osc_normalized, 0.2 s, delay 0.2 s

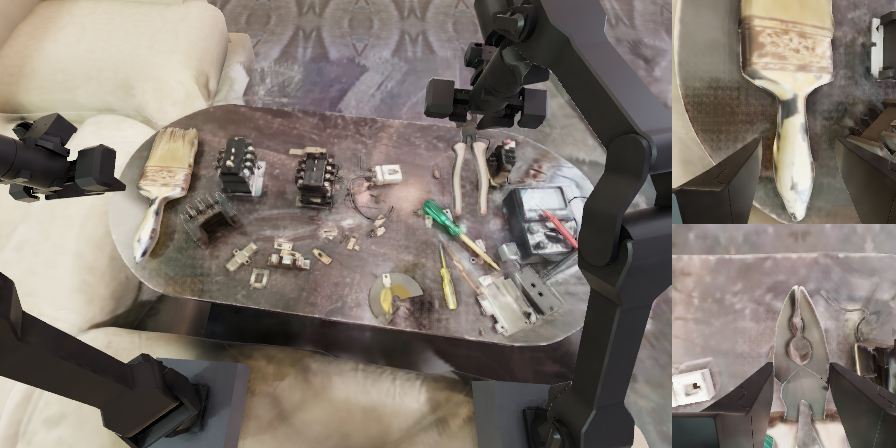R 492 -171 128, 27 -2 -96, -8 -100 0, 29. L 325 455 111, 27 -29 -92, 2 -95 31, 45. Camera 51 45 590, 43 3 -90, 6 -100 0

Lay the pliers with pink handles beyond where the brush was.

[0.023, -0.031, -0.048, -0.041, -0.003, 0.067, 1.00, 0.000, 0.000, 0.000, 0.000, 0.000, 0.000, -0.03]
